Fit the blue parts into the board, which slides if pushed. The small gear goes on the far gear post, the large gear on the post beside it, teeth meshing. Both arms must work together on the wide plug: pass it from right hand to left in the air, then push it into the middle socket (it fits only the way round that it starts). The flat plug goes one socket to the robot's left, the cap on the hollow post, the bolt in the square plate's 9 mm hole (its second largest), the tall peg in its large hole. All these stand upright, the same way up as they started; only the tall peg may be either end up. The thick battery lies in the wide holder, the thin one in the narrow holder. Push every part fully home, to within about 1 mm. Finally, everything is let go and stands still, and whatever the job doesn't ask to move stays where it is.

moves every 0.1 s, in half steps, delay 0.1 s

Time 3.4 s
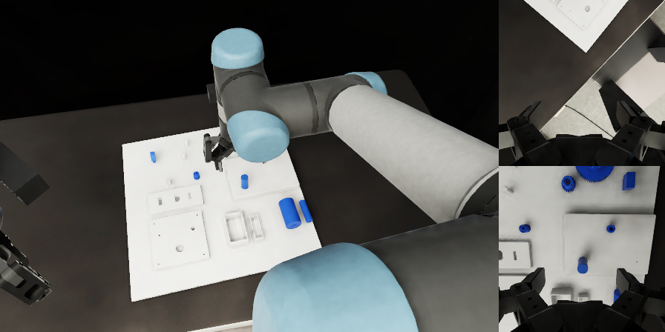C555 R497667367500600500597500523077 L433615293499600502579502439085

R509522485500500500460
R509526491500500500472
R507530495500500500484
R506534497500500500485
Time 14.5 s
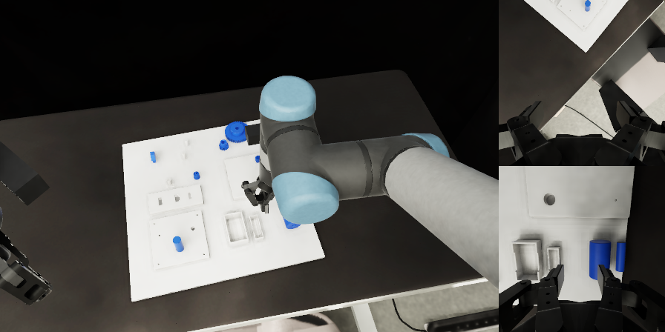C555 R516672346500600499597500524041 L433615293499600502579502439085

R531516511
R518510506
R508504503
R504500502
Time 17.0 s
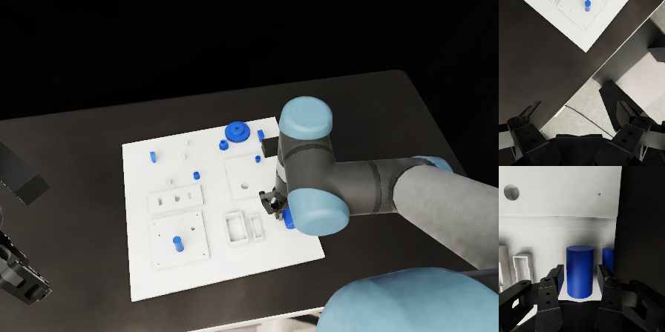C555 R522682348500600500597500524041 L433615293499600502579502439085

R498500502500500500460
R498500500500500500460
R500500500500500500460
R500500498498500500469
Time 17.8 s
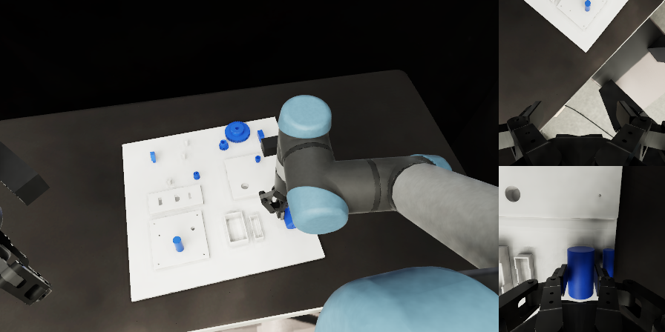C555 R522682348500600500597500524031 L433615293499600502579502439085

R490440503
R465444493
R440454480
R408468471
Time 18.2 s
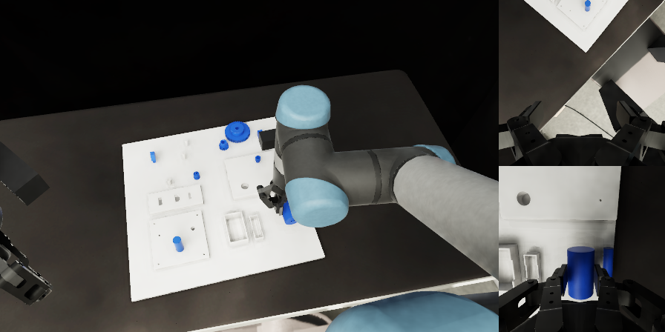C555 R520677348500600500597500524031 L433615293499600502579502439085

R383480463
R371490460502502500490
R365496459
R385506463
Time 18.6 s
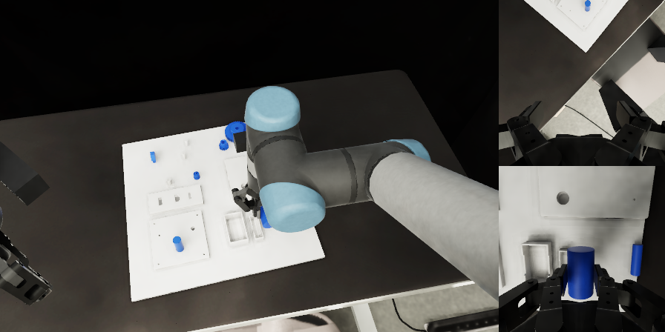C555 R507674344500600500597500524031 L433615293499600502579502439085

R406514469
R436512480
R461510490
R478506498
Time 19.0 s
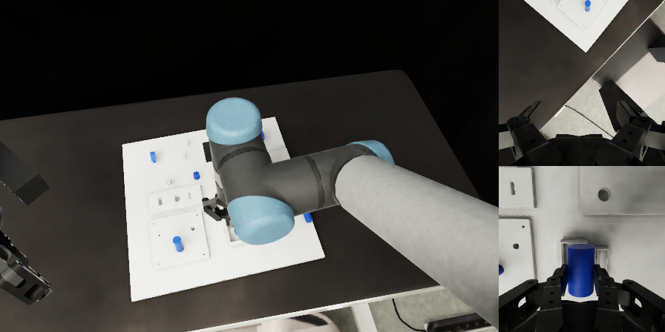C555 R495676340500600500597500524030 L433615293499600502579502439085

R490502501
R494500501
hold
hold
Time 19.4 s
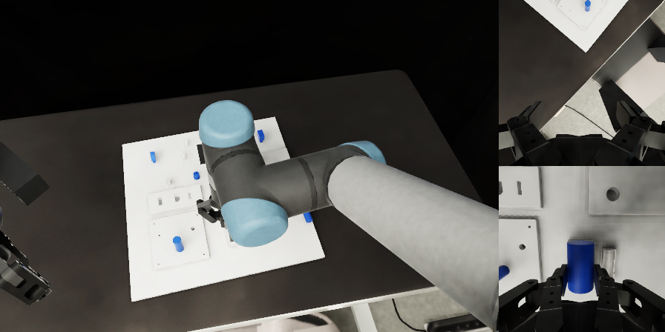C555 R493676340500600500597500523031 L433615293499600502579502439085

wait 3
R502500496502500500490
R505498492504500500490
R505500490
R505500488
R503500490
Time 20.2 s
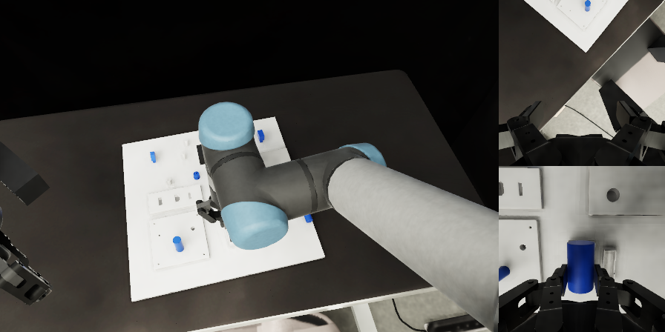C555 R493676340500600502597500523031 L433615293499600502579502439085

R503500492
R503500494
R502500496
R502500496
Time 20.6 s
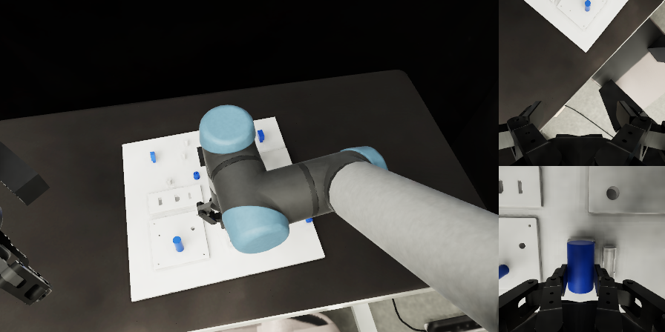C555 R494676339500600502597500523031 L433615293499600502579502439085

R500502498
hold
R500502500
R500504500
hold
R500504500
R500504500
R500506500
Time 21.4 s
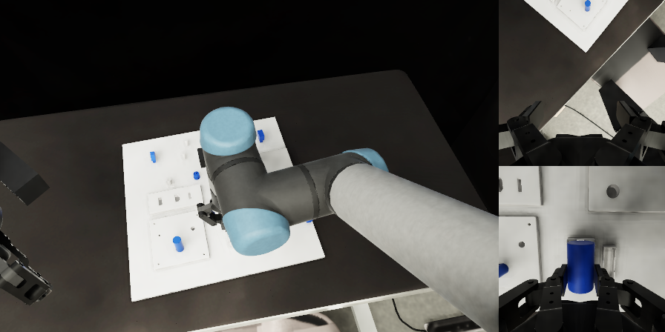C555 R494676339500600502597500523031 L433615293499600502579502439085

R500506500
R500506500
R500504500
hold
hold
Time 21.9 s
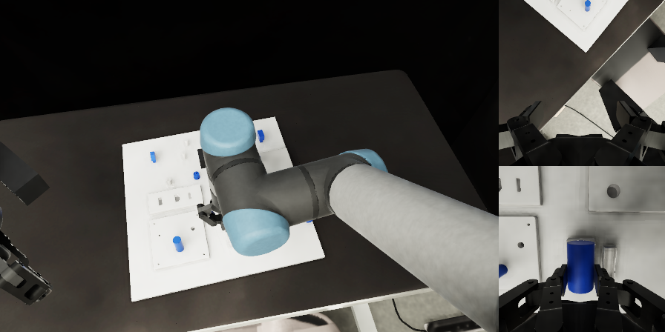C555 R494677339500600502597500523031 L433615293499600502579502439085

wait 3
R502506498
R502510496
R502516496
R502520496
R502524498
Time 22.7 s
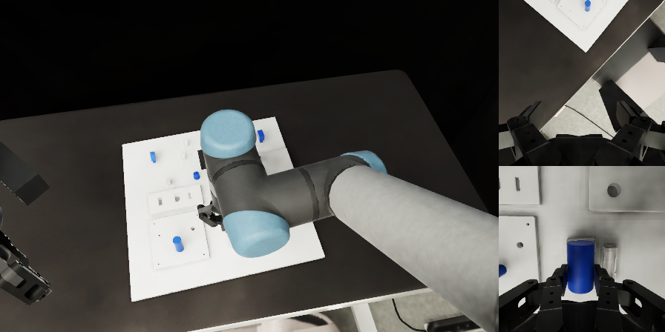C555 R494678339500600503597500523031 L433615293499600502579502439085

R502526498
R500520500
R500516502
R500510502
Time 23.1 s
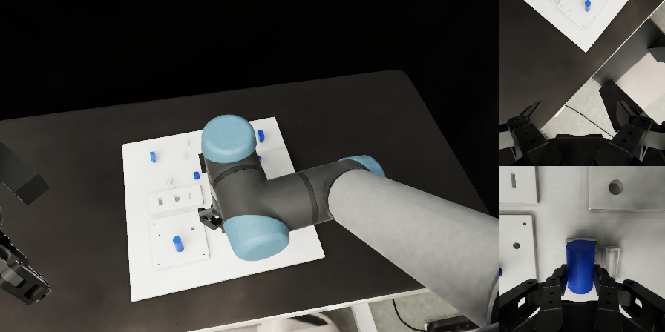C555 R494680339500600503597500523031 L433615293499600502579502439085

R500508502
R500500500
hold
R500498500
hold
R500494500
R500490500
R500484500494500499490
R500476500490500497490
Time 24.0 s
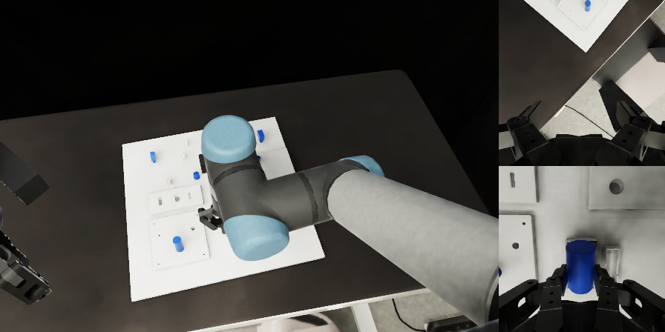C555 R494680338500600502597500524031 L433615293499600502579502439085

R500472500478500496490
R500472502471500493490
R500476502463500492490
R500482502457502490490
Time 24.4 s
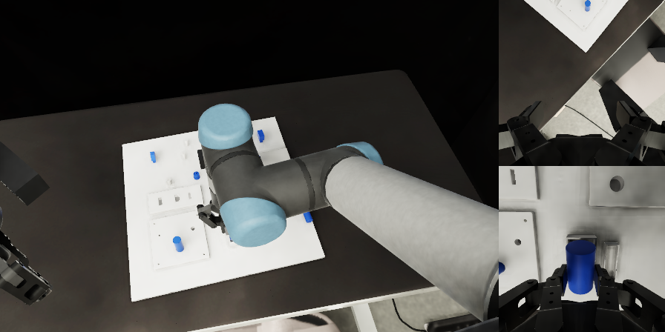C555 R494678338502600494597500524031 L433615293499600502579502439085

R500488502461502490490
R500492502465502493490
R500494504476502496490
R502496504486500497490
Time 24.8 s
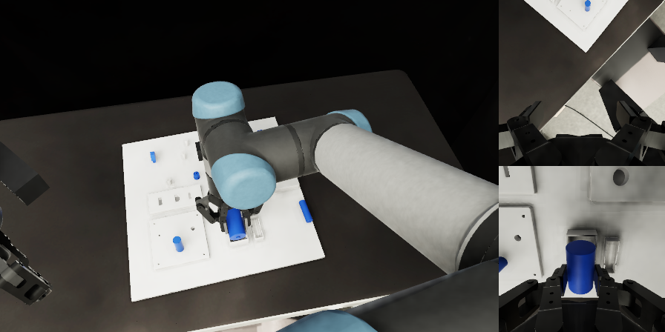C555 R494677338506597478597500523031 L433615293499600502579502439085

R502496504492500499490
R502496504
R502496504
R502496504
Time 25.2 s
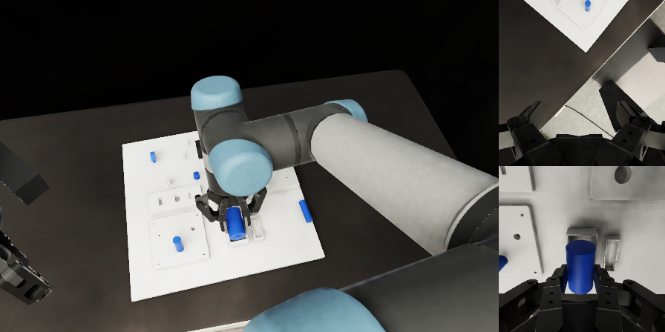C555 R494677338507596473597500523031 L433615293499600502579502439085

R500498504
hold
hold
hold
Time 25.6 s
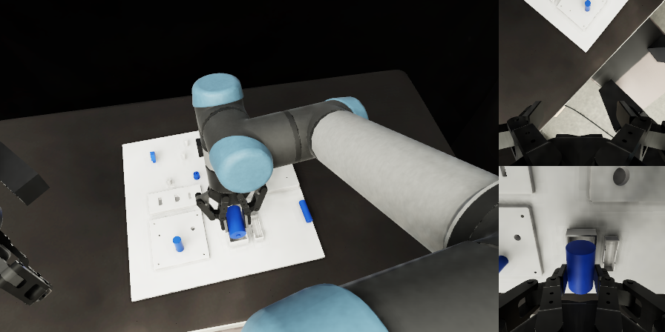C555 R494676338506596473597500523031 L433615293499600502579502439085

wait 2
R500502500504500500490
R500504500
R502504498506500501490
R502506498
R502504496
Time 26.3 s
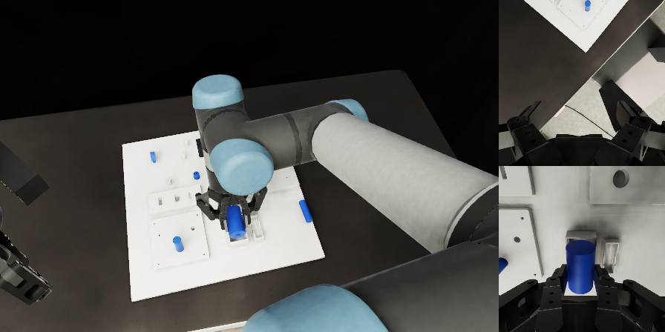C555 R494677339506596474597500523031 L433615293499600502579502439085

R502506496
R500506498
R500506498
R500506498
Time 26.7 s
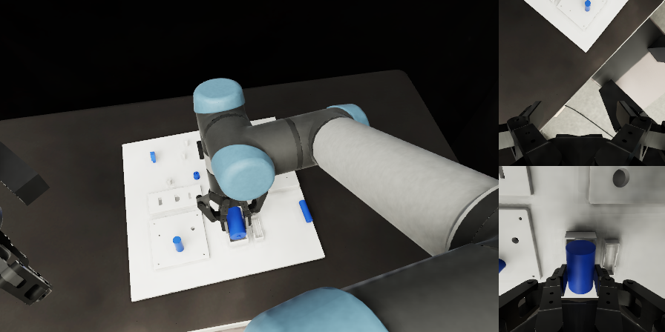C555 R494678338506597476597500523031 L433615293499600502579502439085

R500508498
R500510498
R500508498
R500506498
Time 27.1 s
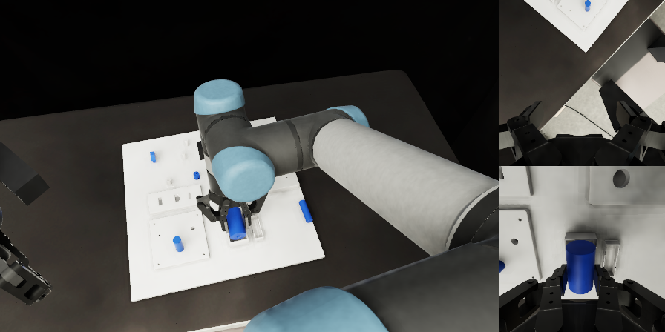C555 R494679339506597476597500523031 L433615293499600502579502439085

R500506500
R500504500
hold
hold
hold
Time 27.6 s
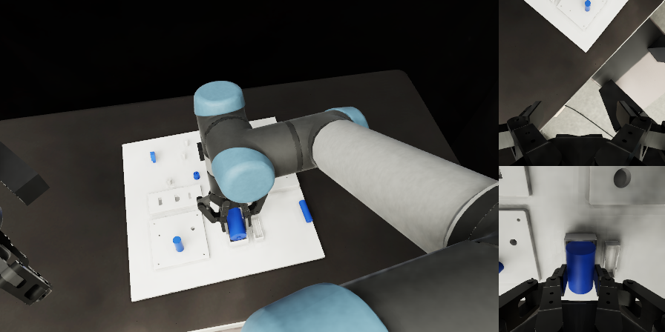C555 R494679338506597476597500523031 L433615293499600502579502439085

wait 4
R498500500
R498500502
R498502502
R498504502
R498506502
R500506502
R500506502
R500504502
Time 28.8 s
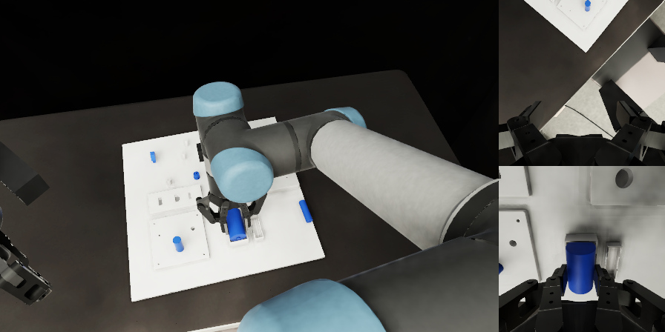C555 R494680338506597475597500523031 L433615293499600502579502439085

R500502502500500500514
R500502502500500500508
R500502502500500500508
R500502502502500500508
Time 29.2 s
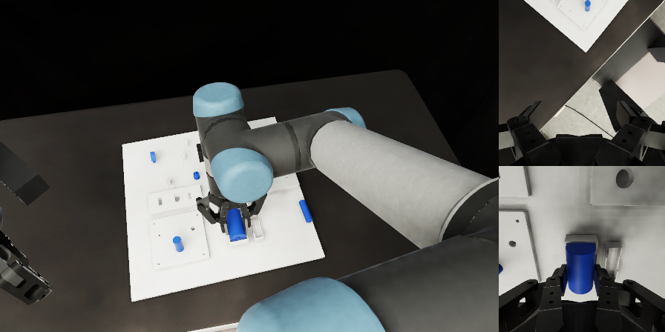C555 R494680339506597475597500523034 L433615293499600502579502439085

hold
hold
hold
hold
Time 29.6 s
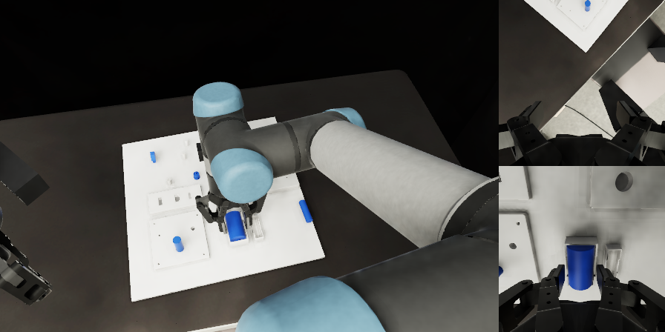C555 R494680339506597476597500523039 L433615293499600502579502439085

R500500496
R500498496
hold
hold
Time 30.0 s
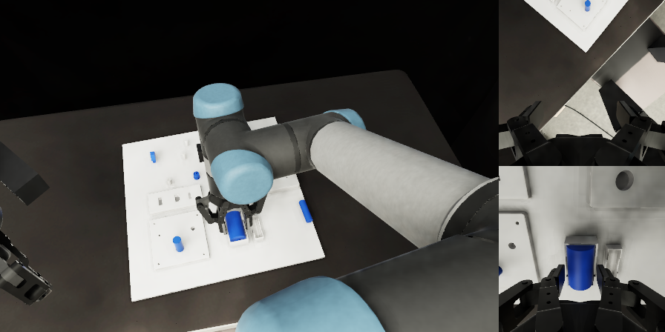C555 R494680339506597476597500523039 L433615293499600502579502439085

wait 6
R500486500
R500472500
R502458502500500500487
R504448504500500500487
R529456513506500503487
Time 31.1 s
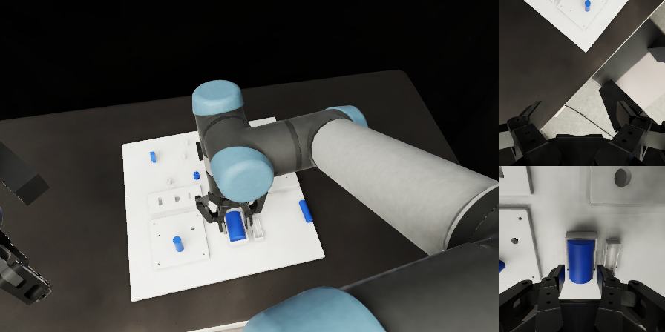C555 R494678338506597476597500523039 L433615293499600502579502439085

R554468523510500503488
R597480537520498506500
R632492549526496506500
R660496555531496507500
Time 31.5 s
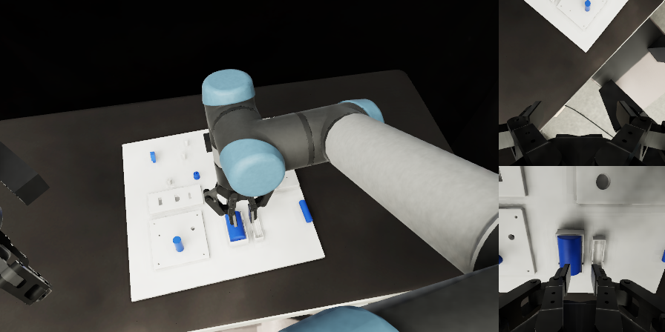C555 R499673340505598479597500524026 L433615293499600502579502439085

R675500561533494507500
R668508556531496507500
R652516550529496507500
R613528537522498506500
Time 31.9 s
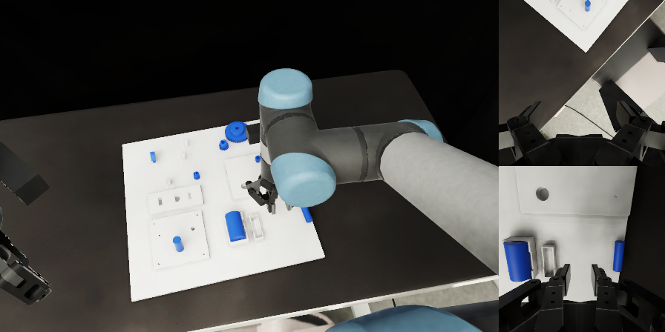C555 R518673347502600492597500526026 L433615293499600502579502439085

R576540523516498503500
R545534514510498503500
R523526508
R512518503
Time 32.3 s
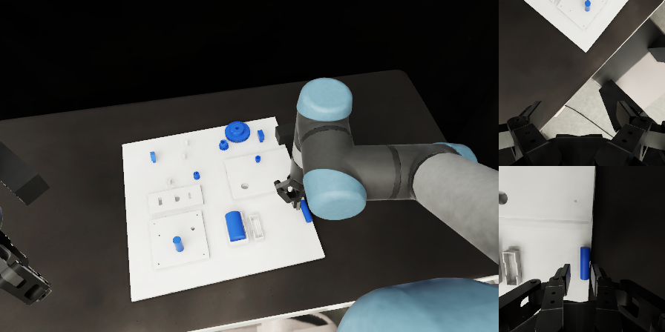C555 R529677351500600500596500527026 L433615293499600502579502439085

R508512501
R504508500
R504506500
R502504500
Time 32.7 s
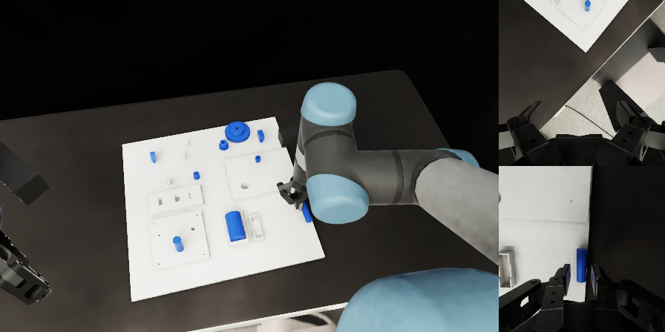C555 R530678351500600501596500527026 L433615293499600502579502439085

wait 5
R500504498
R500508496
R501520494
R501530492
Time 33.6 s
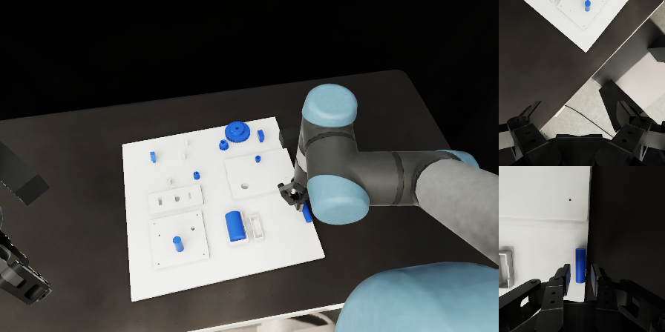C555 R530679351500600501596500527026 L433615293499600502579502439085

R501534494
R500534498
R500524502
R500516504
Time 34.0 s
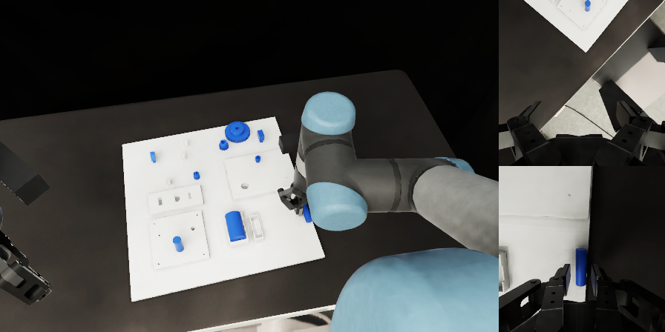C555 R530683350500600501596500527026 L433615293499600502579502439085

R500508504
R500504504
hold
hold
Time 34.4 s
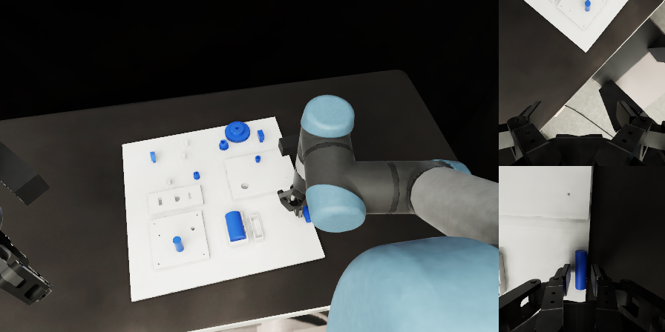C555 R530684350500600500596500527026 L433615293499600502579502439085

hold
hold
hold
hold
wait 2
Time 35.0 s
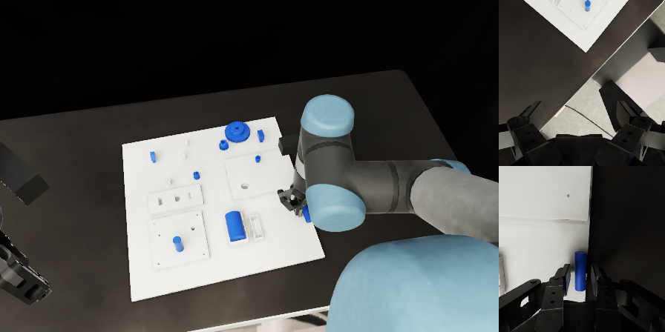C555 R530684351500600501596500527026 L433615293499600502579502439085

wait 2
R500500498498502500474
R500500498498502500474
R500502498498502500474
R500502498498500500475
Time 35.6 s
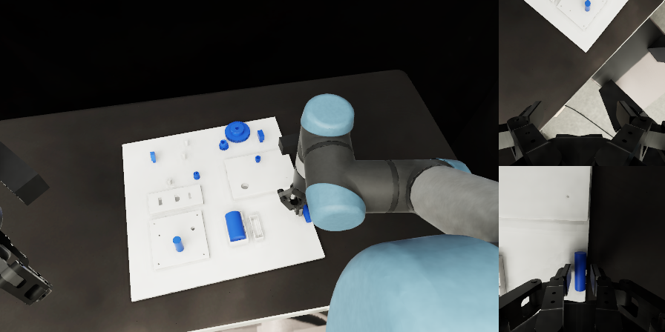C555 R530684351500600501596500526019 L433615293499600502579502439085

R500502498500500500487
R500502498500500500487
R500502498500500500487
R498484502
R497468506
R494442503
R490418503
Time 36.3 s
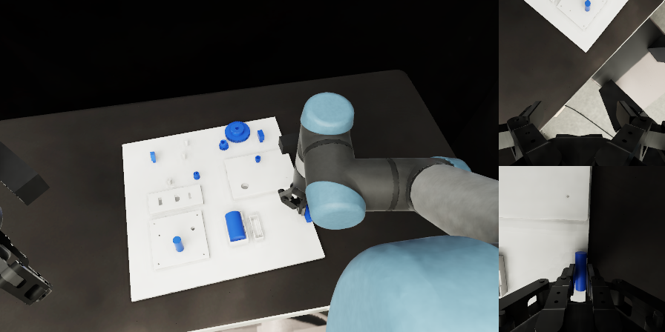C555 R530683351500600500597500526013 L433615293499600502579502439085

R459422490
R432434476
R395454462502502500490
R370470450502504500490
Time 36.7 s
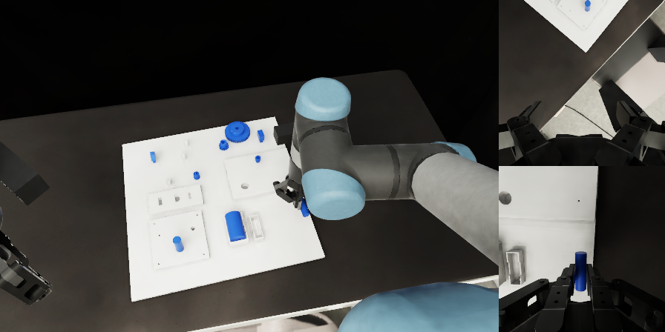C555 R526675350500600499597500526013 L433615293499600502579502439085

R366496447
R371516446502504500490
R402534457
R431548469
